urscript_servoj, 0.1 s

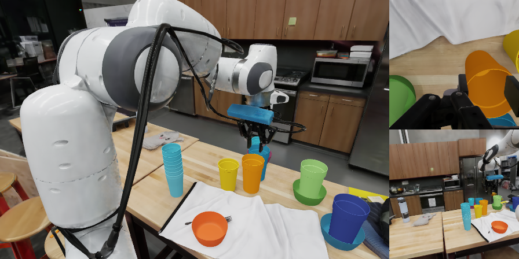R joints -32 2 21 -113 -1 116 -3, 558 -111 249, 0 0 -100, 15 99 0, 42. Camera -131 -300 660, 76 48 -43, 51 -86 -5
servoj([-0.5537, 0.0301, 0.3608, -1.9663, -0.0092, 2.0213, -0.0514])
rq_move(134)

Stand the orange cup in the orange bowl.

servoj([-0.5552, 0.1162, 0.3554, -1.9196, -0.0062, 2.0523, -0.0439])
rq_move(135)
